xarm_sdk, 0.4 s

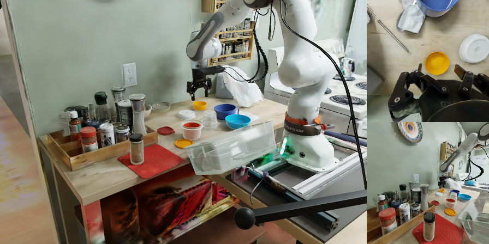R 593 9 55, -7 -1 -100, -1 100 0, 87. Camera -598 973 572, 75 -54 -39, -58 -81 0
arm.set_servo_cartesian([592.5, 9.4, 54.9, -179.7, -4.2, -179.7])
arm.set_gripper_position(850)

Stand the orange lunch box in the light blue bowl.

arm.set_servo_cartesian([592.0, 11.3, 55.1, -180.1, -4.1, -180.0])
arm.set_gripper_position(849)
